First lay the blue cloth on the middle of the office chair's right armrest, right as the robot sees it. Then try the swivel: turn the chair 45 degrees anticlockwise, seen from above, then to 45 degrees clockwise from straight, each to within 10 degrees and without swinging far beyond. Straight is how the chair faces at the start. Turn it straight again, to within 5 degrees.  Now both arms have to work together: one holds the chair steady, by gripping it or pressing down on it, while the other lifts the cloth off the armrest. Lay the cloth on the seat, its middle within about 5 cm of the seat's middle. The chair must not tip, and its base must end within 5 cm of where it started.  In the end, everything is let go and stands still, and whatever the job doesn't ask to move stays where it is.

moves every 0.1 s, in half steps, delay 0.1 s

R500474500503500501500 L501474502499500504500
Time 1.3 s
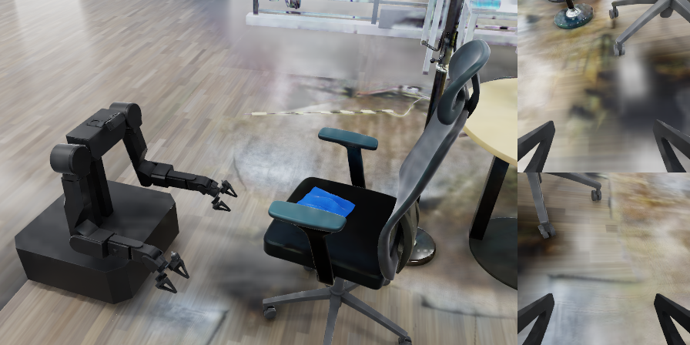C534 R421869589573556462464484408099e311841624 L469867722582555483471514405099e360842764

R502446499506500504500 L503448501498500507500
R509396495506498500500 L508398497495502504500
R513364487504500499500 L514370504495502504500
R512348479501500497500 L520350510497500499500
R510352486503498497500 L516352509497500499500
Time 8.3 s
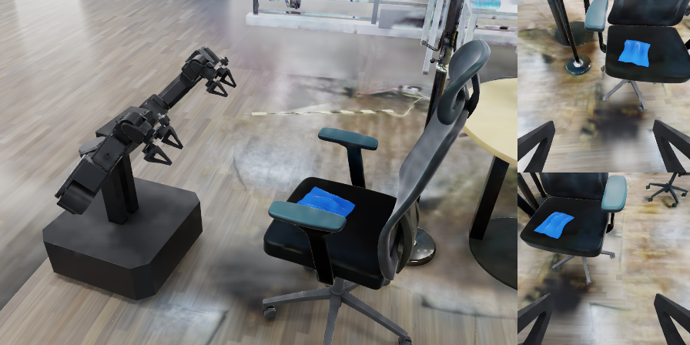C534 R432710588579558482477501403099e341731569 L473711717576559474469499405099e433700797

B517512495
B517512496
B517512496
B518512496
B518512495
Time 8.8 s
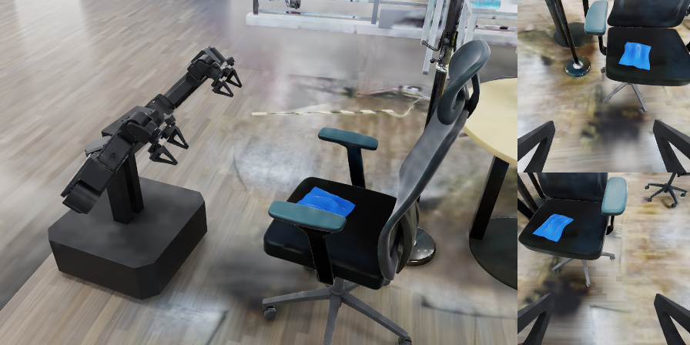C534 R437710588579558481476501403099e345731570 L479711717576559474468499405099e440700797

B518512495
B517512496
B517512496
B517512496
B517512496
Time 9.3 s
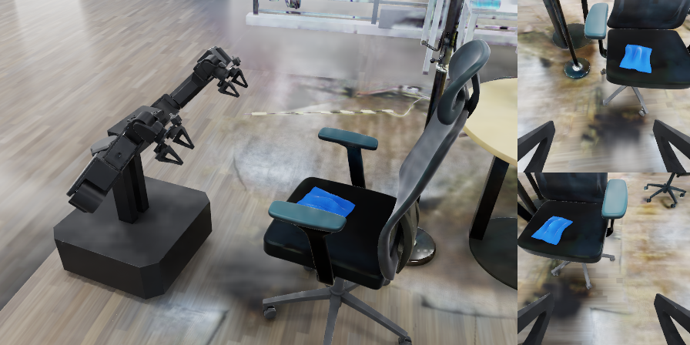C534 R441710588579558480475501403099e349731571 L484711716576559473467499406099e447700797

B517512495
B517512495
B517512495
B517512496
B517512496
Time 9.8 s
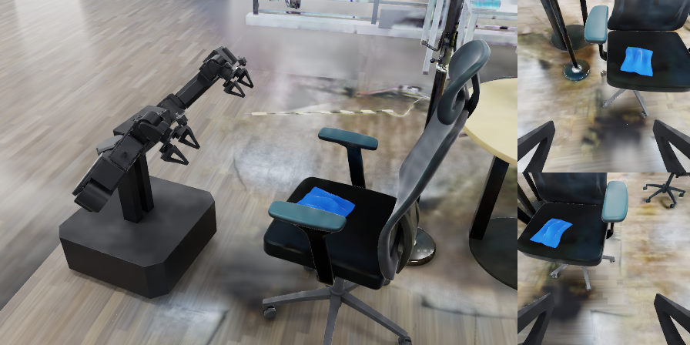C534 R446710588579558479474501404099e354731572 L490711716576559472465499406099e454700797

B517512496
B517513496
B517513495
B517513495
B517512495
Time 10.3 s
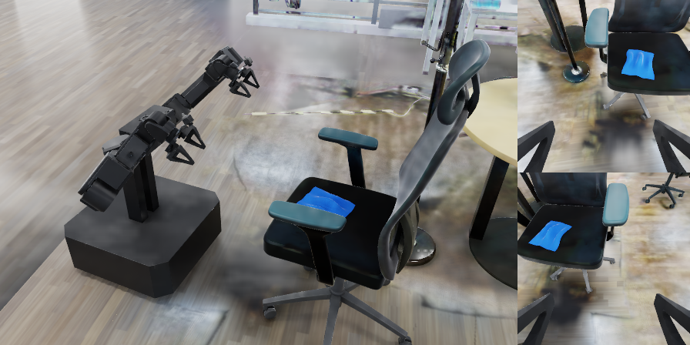C534 R451710588578558478473501404099e359731573 L497711715575559471465499407099e461700797

B517512496
B517512496
B517512496
B517512496
B517512495
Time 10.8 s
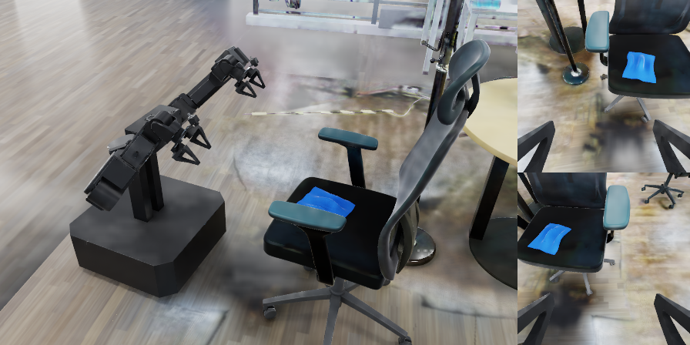C534 R456710588578558477472501404099e363731574 L503711715575559470463499407099e468700797

B517512495
B517512495
B517512495
B517512496
B517512496
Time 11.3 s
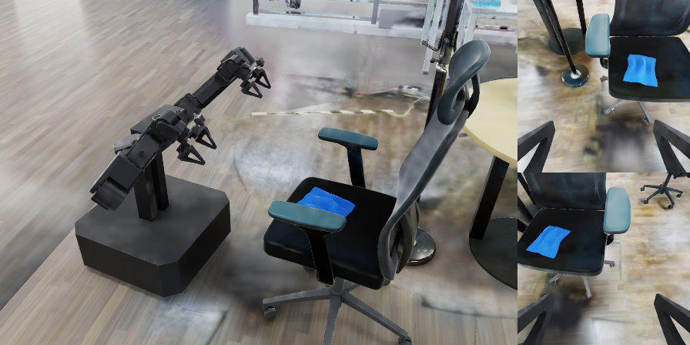C534 R460710588578558476470501405099e368731575 L509711714575559469462499407099e475700796

B517512496
B517512496
B517512495
B517513496
B517513495
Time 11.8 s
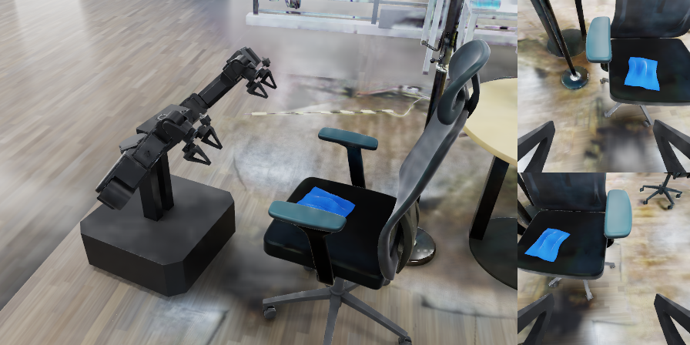C534 R465710587578558475469501405099e373731576 L515711713574559468461499408099e482700796

B517513495
B517512496
B517512496
B517512496
B517512496
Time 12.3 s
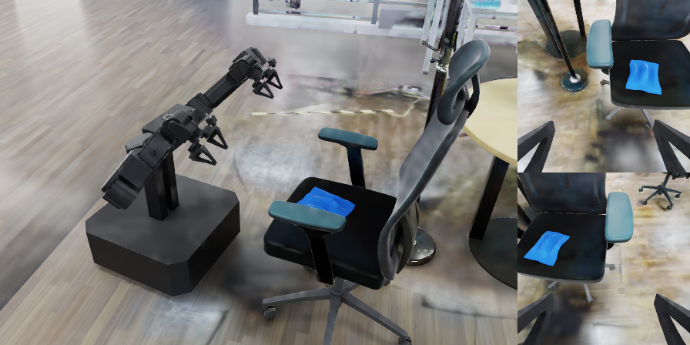C534 R469710587577558475468501405099e377731576 L521711713574559468460499408099e489700796

B517512495
B517512495
B517512495
B517512496
B517512496
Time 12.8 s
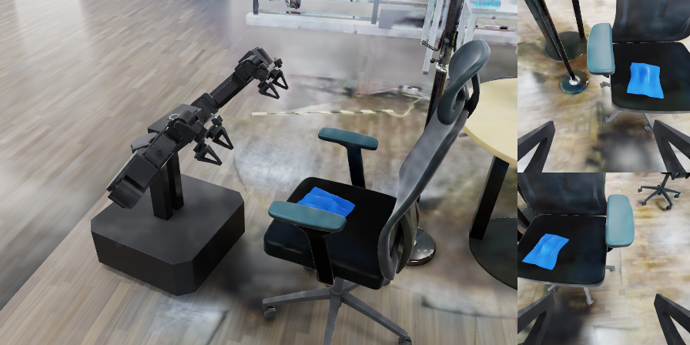C534 R474710587577558474467501406099e382731577 L528711711573559467459499409099e496700795

B517512496
B517512496
B517512495
B517513495
B517513495
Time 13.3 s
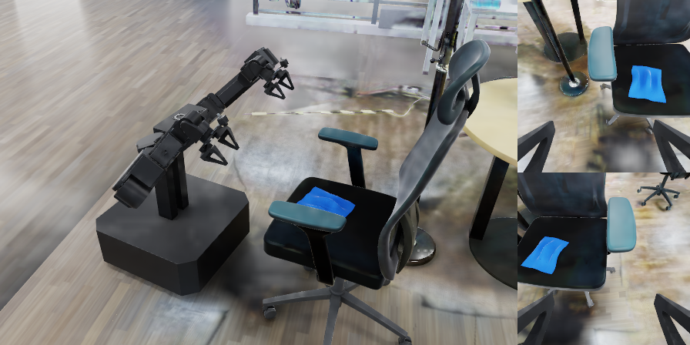C534 R479710586577558473466501406099e386731578 L533711711573559466458499409099e503700795

B517513496
B517512496
B517512496
B517512496
B517512495
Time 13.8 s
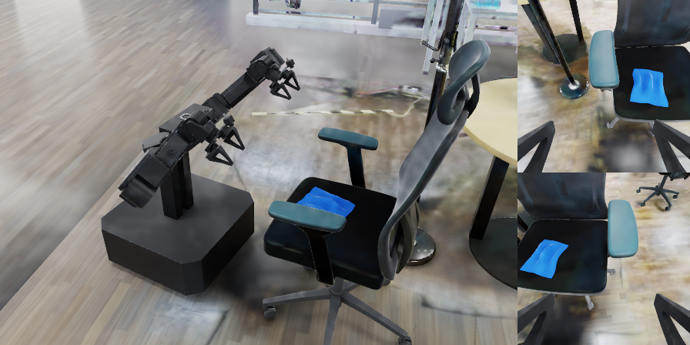C534 R483710586576558472465501406099e390731578 L539711710573559465457499410099e510700794

B517512495
B517512496
B517512496
B517512496
B517512495
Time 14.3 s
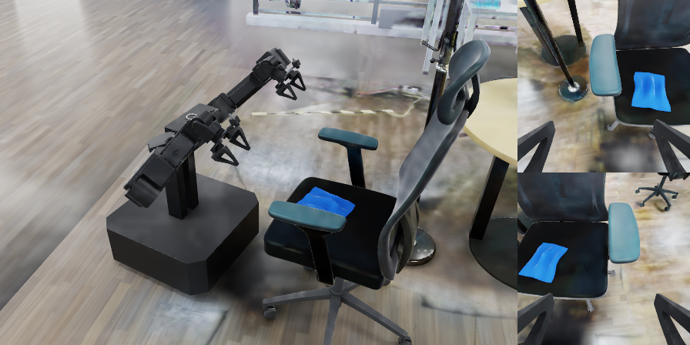C534 R488710586576558471464501407099e395731579 L545711709572559464456499410099e517700793

B517512495
B517512495
B517512496
B517513496
B517513496
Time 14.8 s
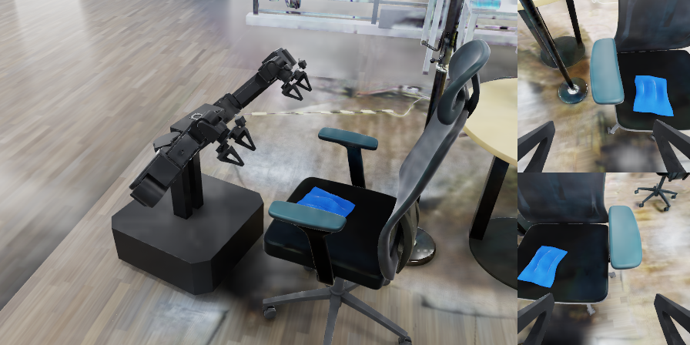C534 R493710585576558470463501407099e400731579 L552711707572559464455499411099e525700792

B517513496
B517512495
B517512495
B517512495
B517512495
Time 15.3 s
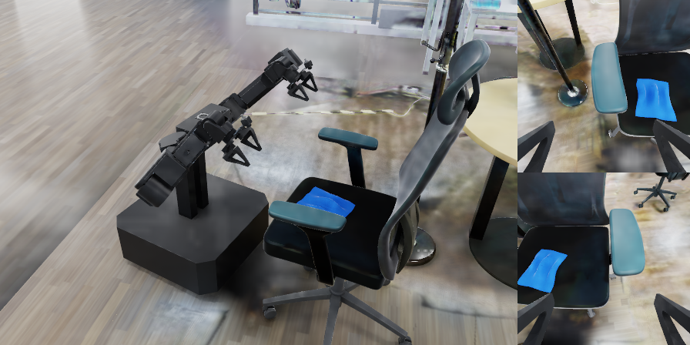C534 R497710585575558469462501407099e404731580 L557711706572559463454499411099e531700791

B517512496
B517512496
B517512496
B517512496
B517512496
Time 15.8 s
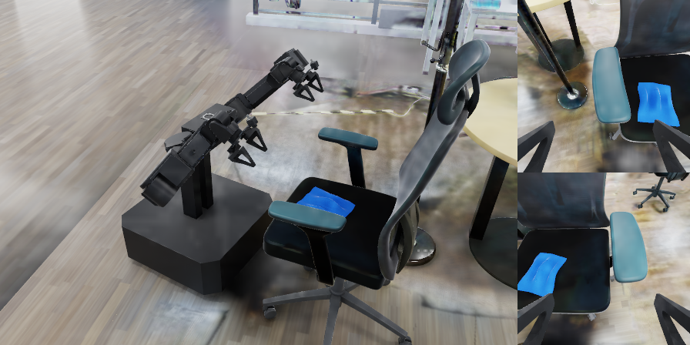C534 R502710584575558469461501408099e409731580 L563711705571559462453499412099e538700790

B517512495
B517513495
B517513496
B517513496
B517512496
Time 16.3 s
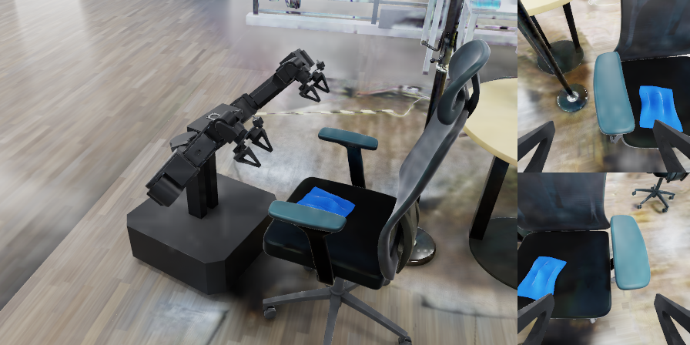C534 R507710583575558468460501408099e413731581 L569711703571559461452499412099e545700789

B517512496
B517512496
B516512495
B512510496
B508507498
